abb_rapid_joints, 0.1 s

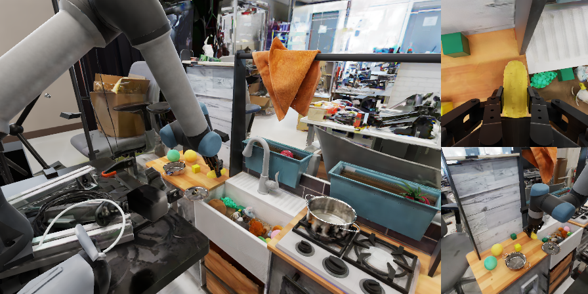R joints -178 -37 102 -170 -94 9, 664 141 43, 26 -6 -96, -13 -99 2, 29. Camera 108 -489 504, 63 68 -38, 73 -68 0
MoveAbsJ [-178.0,-37.1,101.6,-169.8,-93.9,8.8], vmax, fine, tool0;
g_MoveTo 28.7;

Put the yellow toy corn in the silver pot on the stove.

MoveAbsJ [-178.1,-44.0,104.6,-166.2,-93.8,8.8], vmax, fine, tool0;
g_MoveTo 0.3;
